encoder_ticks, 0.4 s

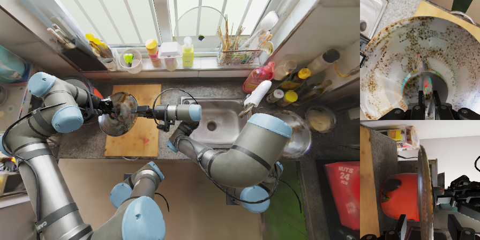R joints -36 -120 -113 41 122 -96, 394 257 274, 3 99 -16, 1 16 99, 60. L joints -53 -76 -106 -94 78 188, 395 372 294, 0 -23 -97, -49 85 -20, 13. Camera 177 4 998, 24 4 -97, 1 -100 -4
1641,682,762,2517,3434,952,60,1442,1186,837,974,2940,4186,13

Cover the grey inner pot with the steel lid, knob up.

1621,705,732,2524,3452,947,60,1442,1186,837,974,2940,4186,0
